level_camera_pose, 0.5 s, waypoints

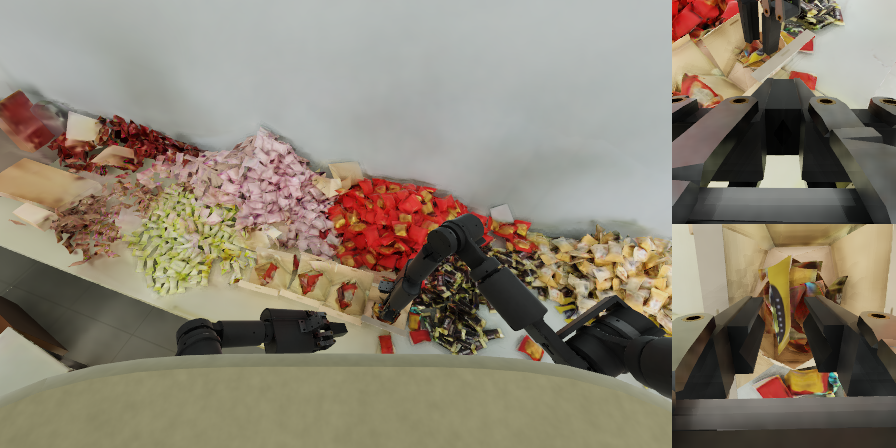R 147 786 337, -17 98 2, 35 4 94, 28. L 14 712 252, 72 64 25, 33 0 -94, 0. Base. Camera 865, 1 77 64, 100 -1 0
R537696334483598502535504594028 L503678313572564525533500406000 B500500500

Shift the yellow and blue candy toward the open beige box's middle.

R537702334483598502535504594005 L503678313573564525533500406000 B500500499
